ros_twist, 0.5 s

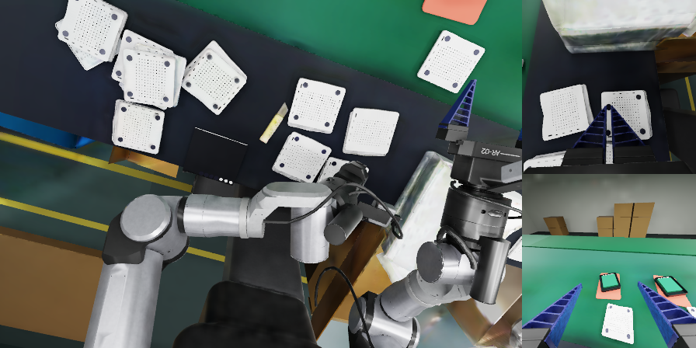R 538 -216 231, 95 15 -27, 16 -99 0, 103. L 255 -149 52, 0 -57 -82, -100 0 0, 10. Camera 544 185 767, -43 -15 -89, 32 -95 0

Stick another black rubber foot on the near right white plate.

right_twist: {linear: {x: 0.000, y: 0.000, z: 0.000}, angular: {x: 0.00, y: 0.00, z: 0.00}}
right_gripper: {position: 0.103}
left_twist: {linear: {x: 0.007, y: -0.025, z: -0.015}, angular: {x: 0.00, y: 0.00, z: 0.00}}
left_gripper: {position: 0.002}
